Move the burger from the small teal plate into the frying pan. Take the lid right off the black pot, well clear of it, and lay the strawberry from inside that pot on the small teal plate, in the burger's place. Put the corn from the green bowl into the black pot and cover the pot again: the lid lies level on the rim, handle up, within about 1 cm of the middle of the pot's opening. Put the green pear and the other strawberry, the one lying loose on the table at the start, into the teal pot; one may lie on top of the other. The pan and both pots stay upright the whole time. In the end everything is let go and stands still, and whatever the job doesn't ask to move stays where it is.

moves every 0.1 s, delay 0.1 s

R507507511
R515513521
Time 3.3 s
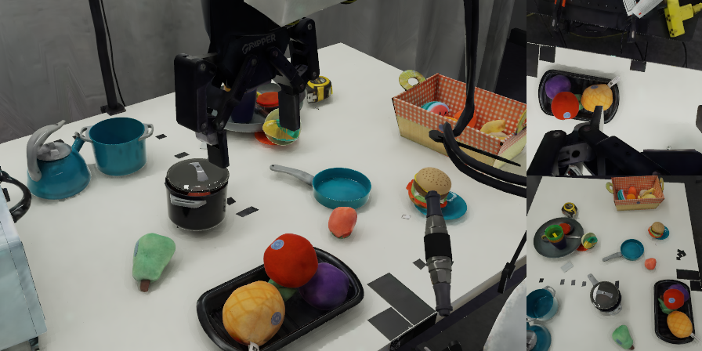C534 R498574368505600494430500429088e585503295

R522519532
R526522539501500500500
R527523541
R527523541
R526523540502500500500
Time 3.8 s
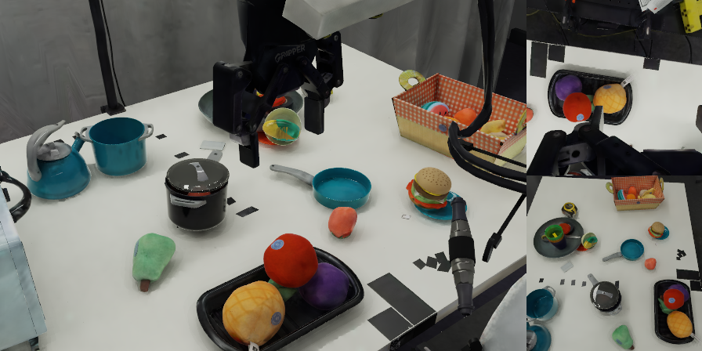C534 R505581378504600493428498430088e584502295

R526523540
R527523540
R527523540
R527522540
R527522540501499499500
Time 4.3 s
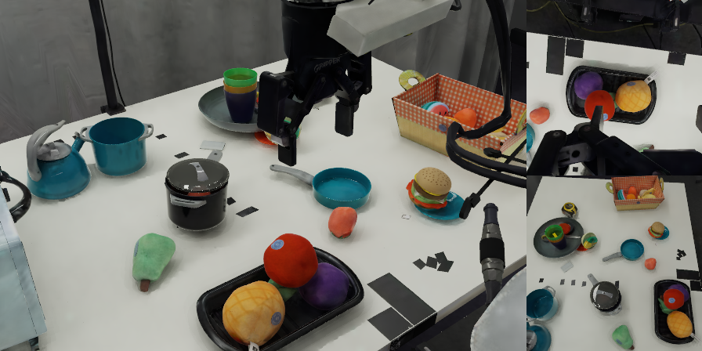C534 R514589391503600494428498431088e581500299

R527523540
R527523540
R527523540502499499500
R527523540
R527523540
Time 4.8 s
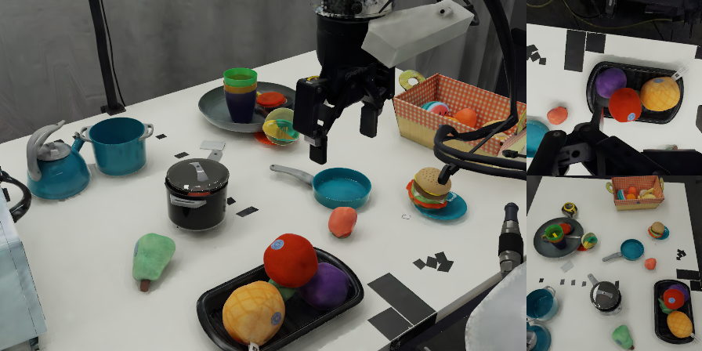C534 R524597405502600495427498432088e577497306

R528522540501499498500
R528522541
R528521543501500498500
R527521544
R528521544
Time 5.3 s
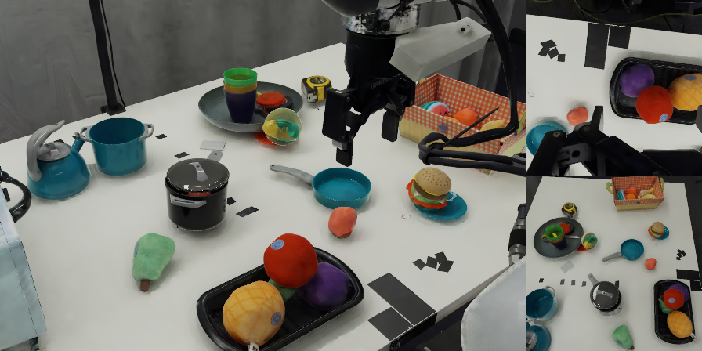C534 R533606417501600496426498433088e572495315

R528521544
R528521544501499498500
R528521544
R528521544
R527522543
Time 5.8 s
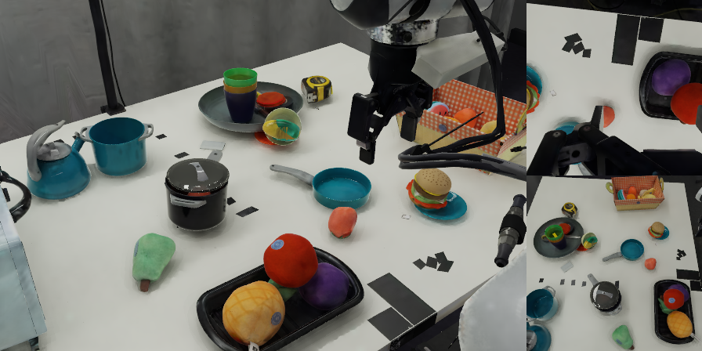C534 R543614430502600497426499433088e567494328

R525522543500500500500
R523522543
R522523543
R522523544
R523523544501500501500
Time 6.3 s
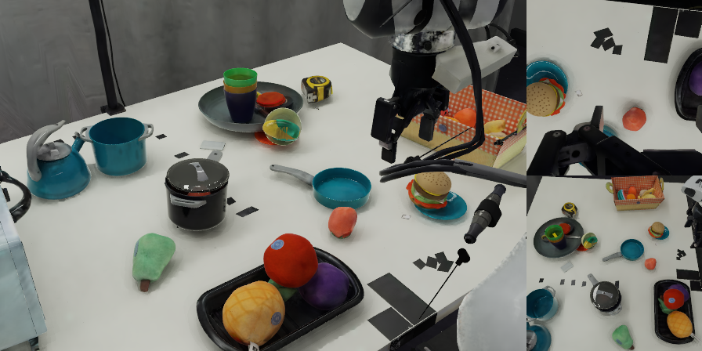C534 R553622443502600498426500433088e561496342

R523523544
R524523544501501501500
R524523543
R524523544
R524523544500500502500
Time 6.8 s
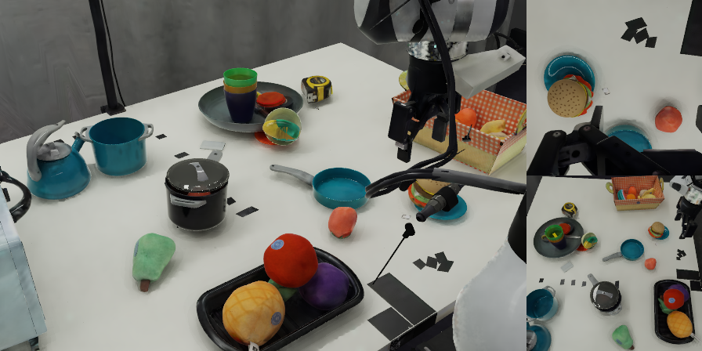C534 R563630456502600498425501434088e556501357

R524523545
R522522543501500502500
R518520539
R513517533
R506511524
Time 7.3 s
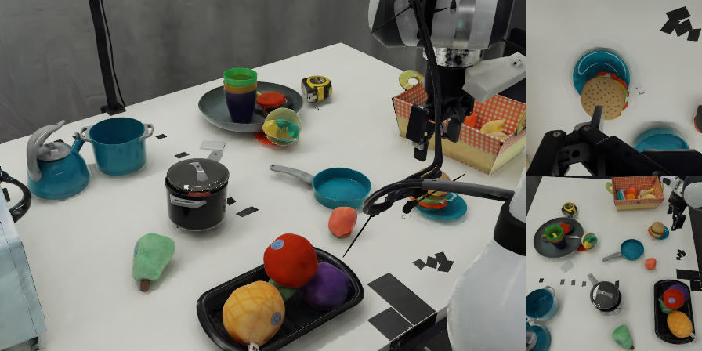C534 R573638469502600499424501435088e554508370

R504508521
R503506518
R503505516
R503505515
R503505513
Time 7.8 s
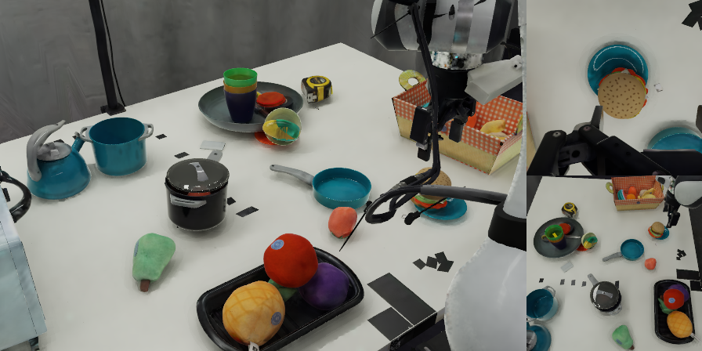C534 R576641474503600499424502435088e554513376

R502505513500500503500
R502505512500501503500
R502505512500500503500
R501503510500500503500
R499502508499500503500
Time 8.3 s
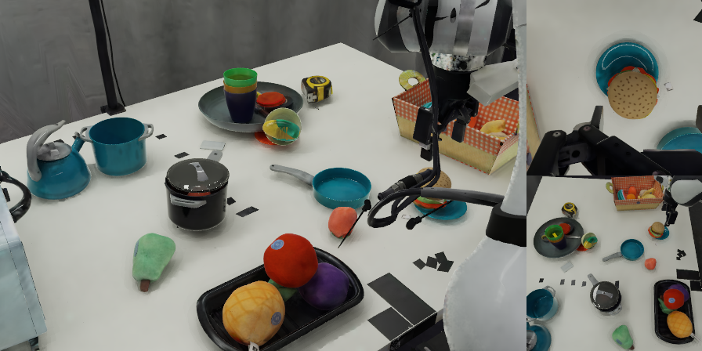C534 R578643477503600500424502435088e554515379

R497501506499500503500
R496500505499500503500
R496499504500500503500
R497499504
R498500503
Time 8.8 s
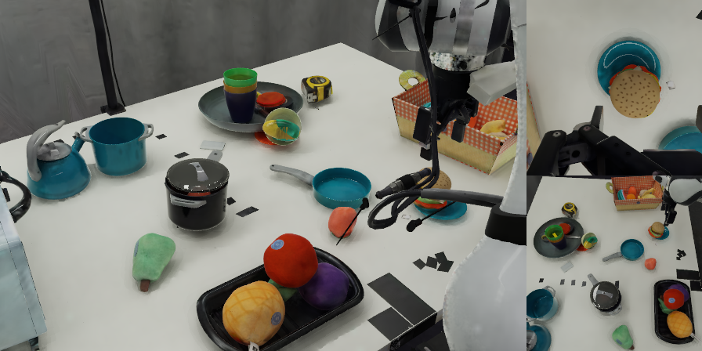C534 R578644478502600500424501435088e554516380

R499500502
hold
hold
hold
hold
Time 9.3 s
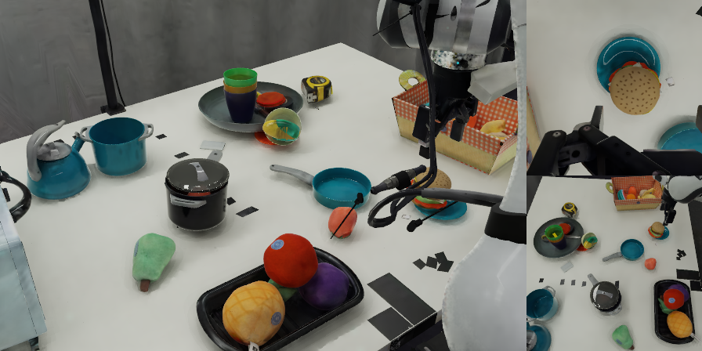C534 R577644479500600499424500435088e554517381

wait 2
R501514501
R501529503
R502543504
R504551507
R505548508
R504541508
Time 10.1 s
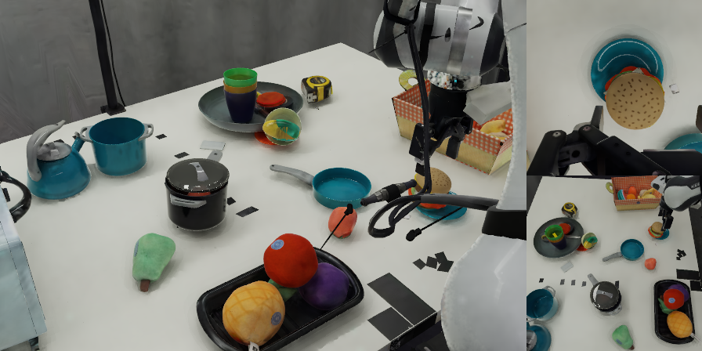C534 R577654479499600498424498435088e554521385

R503531508
R502524507
R501513506
R501506505
R501501504
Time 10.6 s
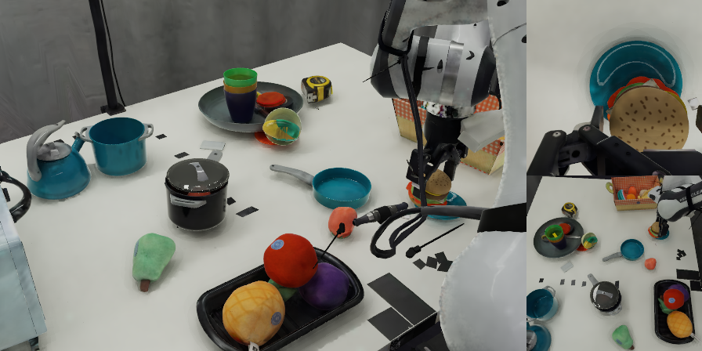C534 R578666479500600498424498435088e554528391

R501498504
R501498503502499500460
R501498503502499500460
R500499501501500500460
R500499500501500500460
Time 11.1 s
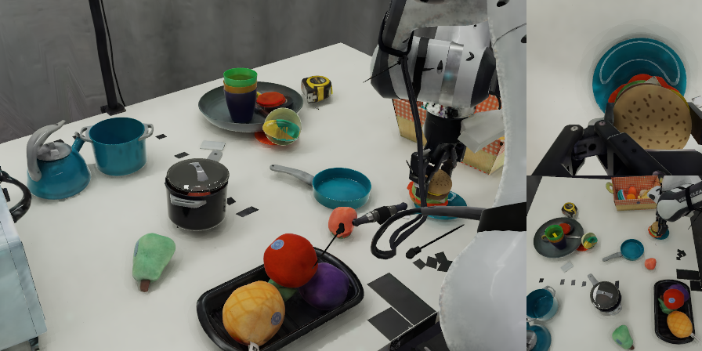C534 R578666481500600499424499435068e555529391

R499500499500500500460
R500500498500500500460
R500492498500500500460
R500484498
R500470498
R500456498
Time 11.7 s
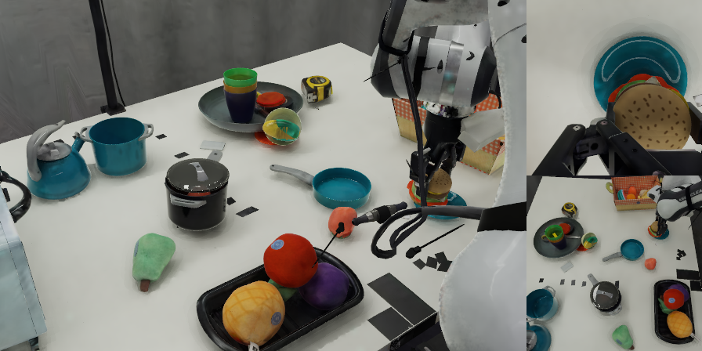C534 R578665481500600500424500435066e555528391

R500459496
R501468492
R502480489498500498490
R502490487497500497490
R503494487497499497490
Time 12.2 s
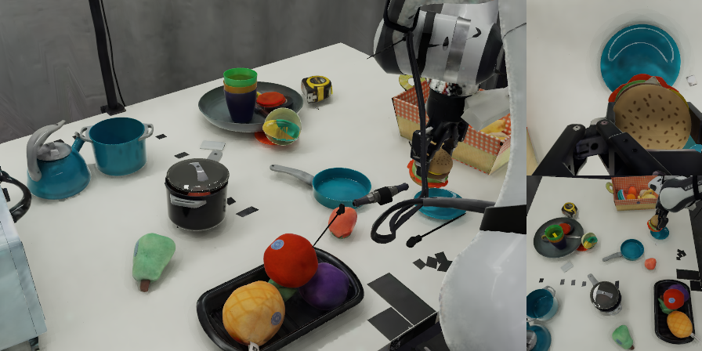C534 R577656484497600502424499435066e556524387

R503494489497499497490
R503492491498499497490
R502492494
R500493496
R500496498
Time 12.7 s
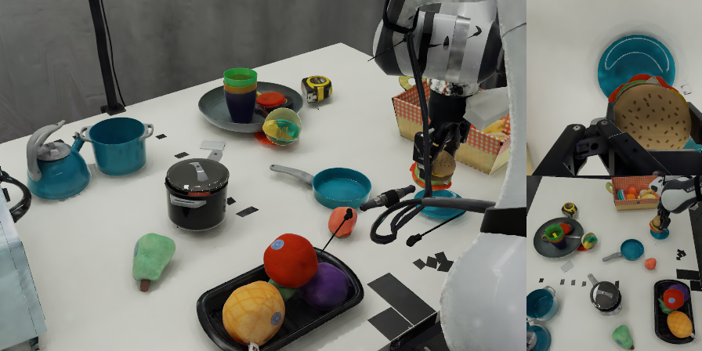C534 R578655481500600500425500434066e555523386

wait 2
R501503501
R500502502
R500502502
R500502503
R500502503
R500502503
R500502503
R500502503
R491494504500501500490
R483486505500503500490
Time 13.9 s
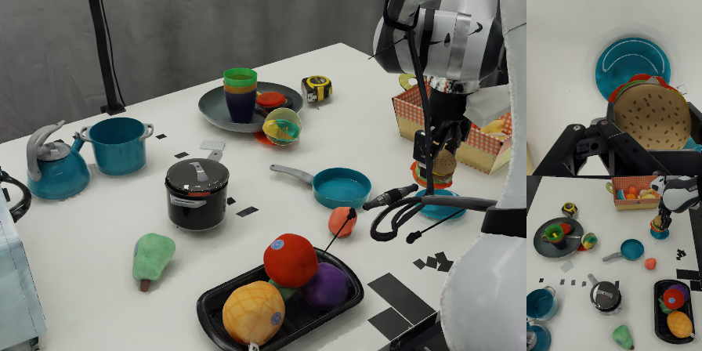C534 R578654480500600500424500435066e554522385

R469486506500504500490
R459487505500504501490
R454489504499504501490
R454491503499505501490
R455492503499505500490
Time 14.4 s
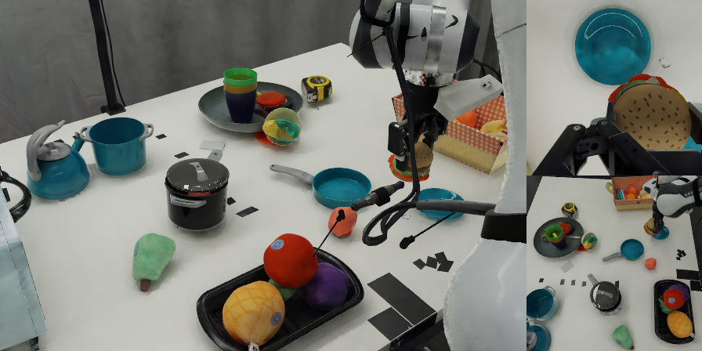C534 R566652483500600500421500439066e550521385

R457492504499505500490
R457493504499505500490
R458494505499505500490
R458498506500505500490
R458501507500506500490
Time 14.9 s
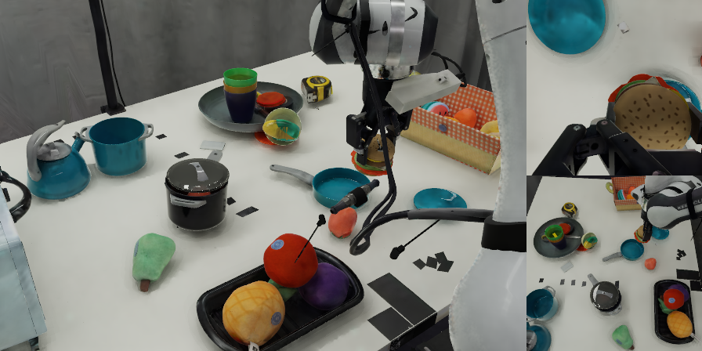C534 R548650484500600500417500444066e544522384

R463513507499505500490
R469524507499504500490
R480525507
R490529507
R496528508
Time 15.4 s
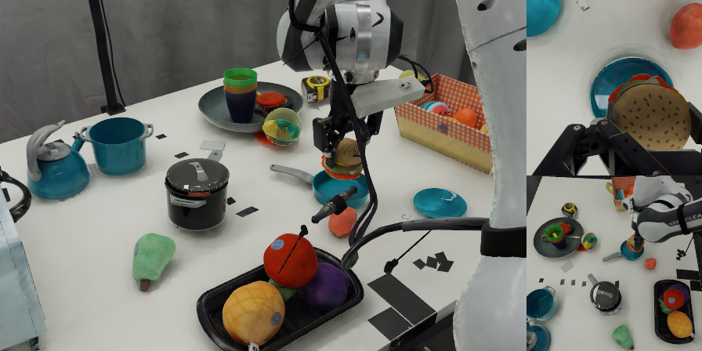C534 R536653485501600499414500449066e539524384

R498527508
R497522508
R496519508
R496516508501501503490
R496515508501501503490
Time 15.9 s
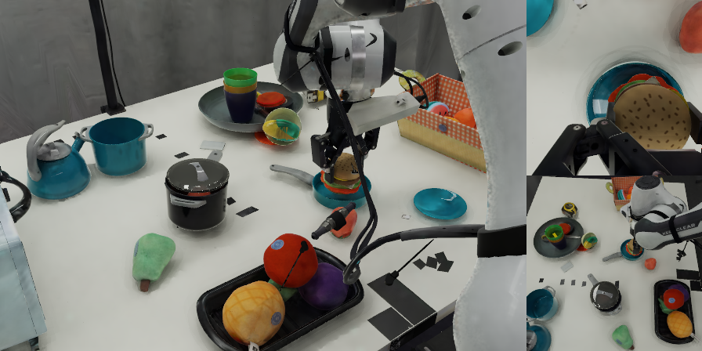C534 R536661485503600498414501448066e538529387

R496514507501501503490
R496512507501501503490
R495512507501501503490
R495512507501501503490
R495511507501501503490
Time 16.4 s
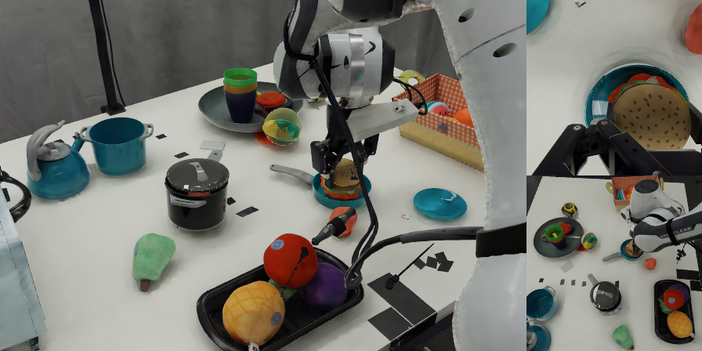C534 R536664485503600498414502448066e538531389

R495509507501501504490
R496507507501501504490
R496506507501501504490
R496505507501501504490
R495505506501501503517
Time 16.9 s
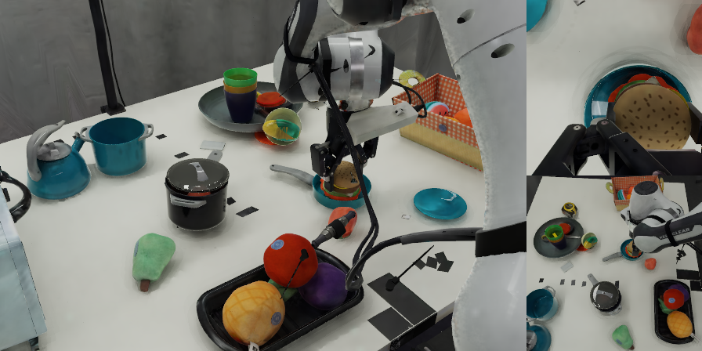C534 R536665485503600498414502448066e538532389

R495505505501501503517
R496504504501500502517
R498502502501499502511
hold
hold
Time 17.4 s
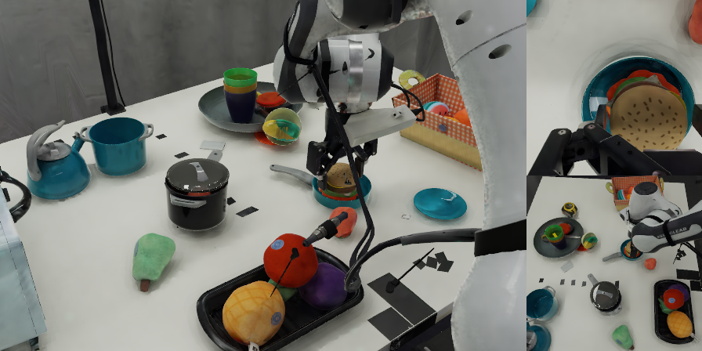C534 R535667487500600500414500450083e538533390

hold
hold
hold
R499499498
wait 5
R500484499
R500470499
R499456498
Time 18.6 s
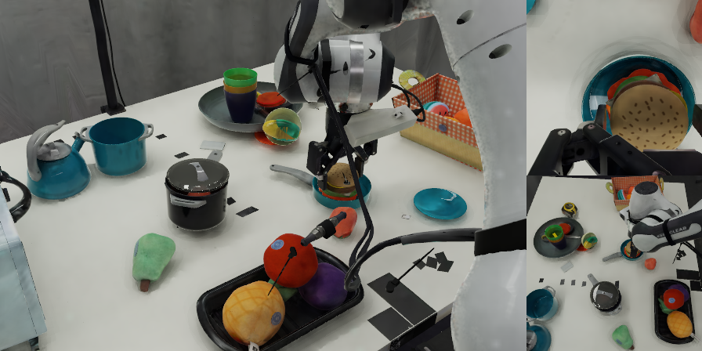C534 R535666487500600500414500449083e538532390

R499446495
R492446490498501498460
R484450486498502497460
R474463482498503496460
R467474481498504495477
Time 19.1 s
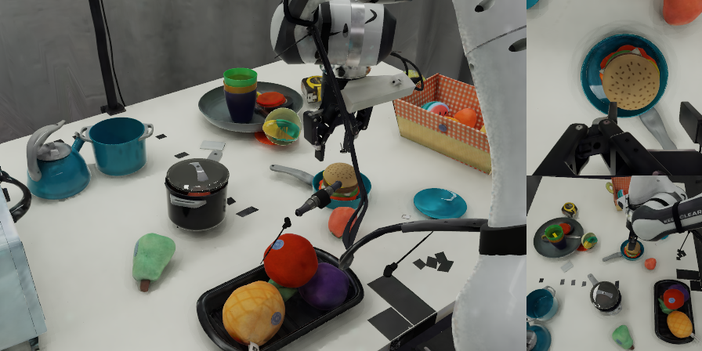C534 R530650489496600501414497449055e539525385

R465482480498505495494
R466486481498505494500
R467486483498505494500
R468484484498505494500
R468482486499505494500
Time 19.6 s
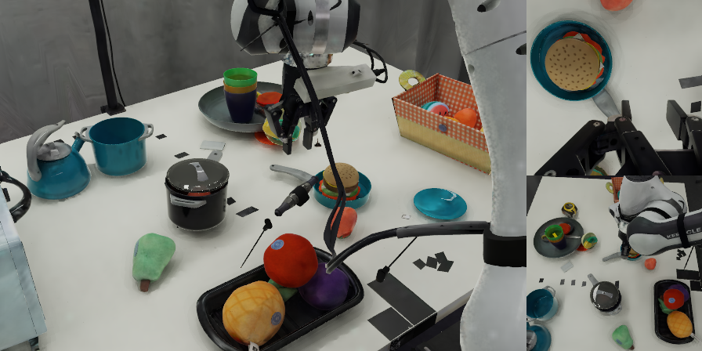C534 R512644484495600500412496453040e534522380

R467481489499505494500
R466481490499505494500
R466481490499505494500
R466482491500505494500
R466482492500506494500
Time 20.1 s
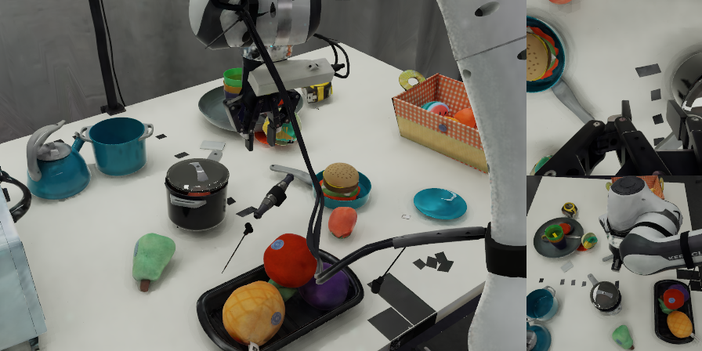C534 R495639479495600499410495457040e529521377

R465483492500506494500
R465483492500505494500
R478488496500504494500
R480490498500504494500
R483492499500504494500
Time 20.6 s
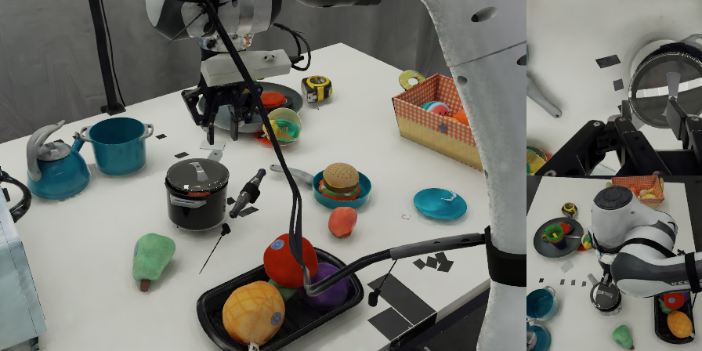C534 R479634475495600499408495461040e525521374

R484494500501504494500
R489497502501503494500
R491498503501503493500
R493499503501503493500
R493500504501503493500
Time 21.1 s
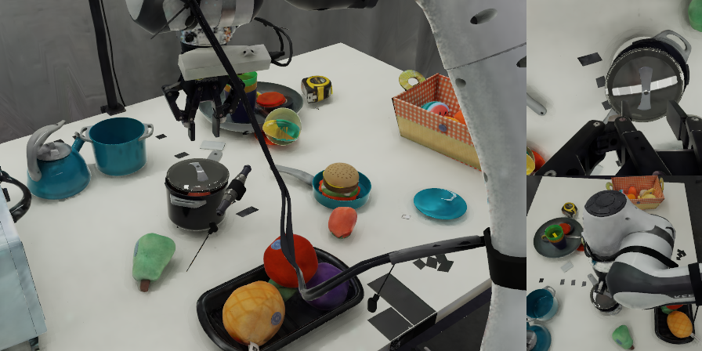C534 R472631473494600499407494463040e523522373

R493500505501503494500
R494500505501503494500
R495500505501503493500
R496500505501503493500
R496501504501503493500
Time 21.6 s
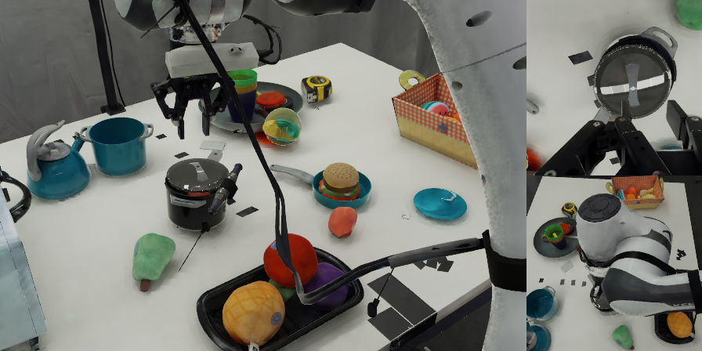C534 R468630473494600498407494464040e522522373

R499501505501503493500
R502502506502502493500
R504503506502502494500
R505503506502502494500
R505503507502502494500
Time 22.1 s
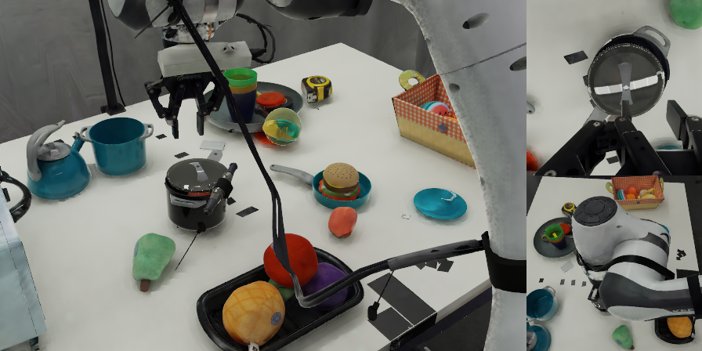C534 R466629472495600498407494464040e521523373

R505503507502502494500
R503502506501502495500
R502502504500501496500
R501501502
hold
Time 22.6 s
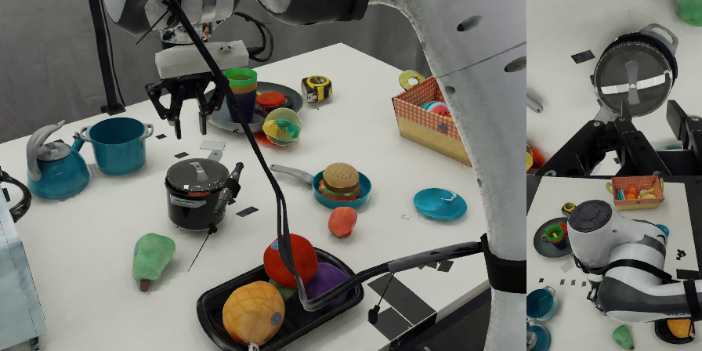C534 R467630474499600499406499466040e521524373

hold
R501499500
R502498500
R502499500
R502499499
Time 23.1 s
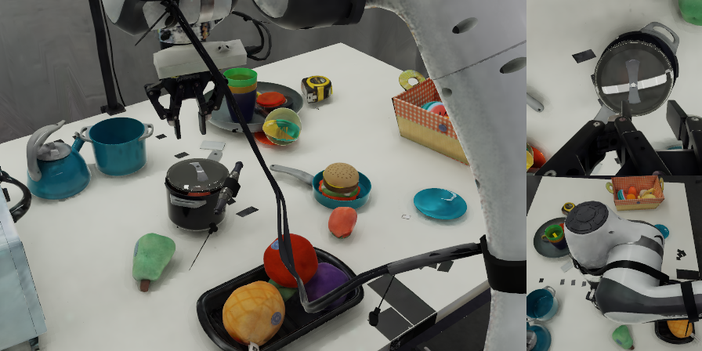C534 R467630474500600499406500466040e520525374

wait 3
R504512497500497500500
R507524496500494500500
R507536497500494500500
R505544499501495501500
R502541500501496502500
